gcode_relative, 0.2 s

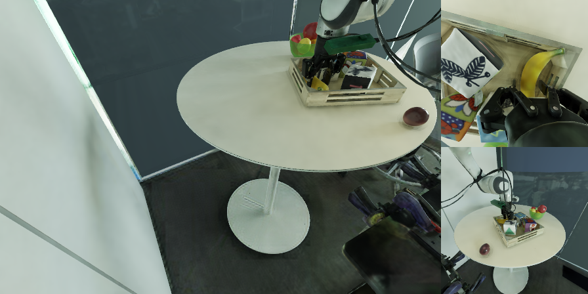R 636 -35 26, 0 0 -100, 26 97 0, 65. Camera 138 565 427, 67 -26 -70, -43 -90 -7

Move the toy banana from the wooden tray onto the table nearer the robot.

G91 G1 X0.0 Y0.0 Z0.0 A0.0 B-0.1 C0.1 S24.4
